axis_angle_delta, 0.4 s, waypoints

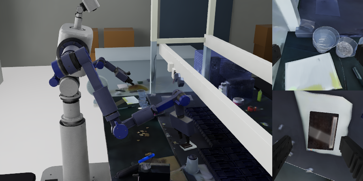R 577 -335 46, 21 10 -97, 42 -91 0, 51. L 378 424 130, 78 -1 -62, 0 -100 2, 82. Camera 122 -1766 869, 12 93 -34, 99 -13 0

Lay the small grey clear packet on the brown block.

right position: -2.4 -1.2 1.5; rotation: -0.10 0.00 0.99 5.0; gripper: 5.0
left position: 0.0 0.0 0.0; rotation: 0.36 0.90 0.22 0.1; gripper: 8.2
